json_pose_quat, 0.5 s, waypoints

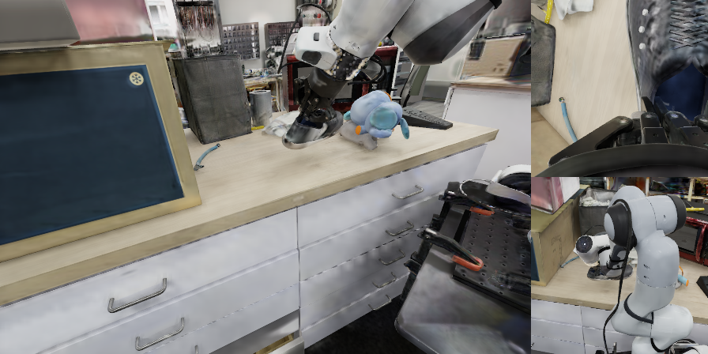R 532 114 141, 65 -20 -73, -75 1 -66, 6. Camera 192 565 283, 65 -58 -48, -70 -71 -9
{"arm": {"position": [0.532, 0.114, 0.141], "rotation": [0.183, -0.629, 0.687, -0.316], "gripper": 0.006}}

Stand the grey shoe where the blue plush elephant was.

{"arm": {"position": [0.697, 0.127, 0.123], "rotation": [-0.034, -0.610, 0.765, -0.205], "gripper": 0.000}}
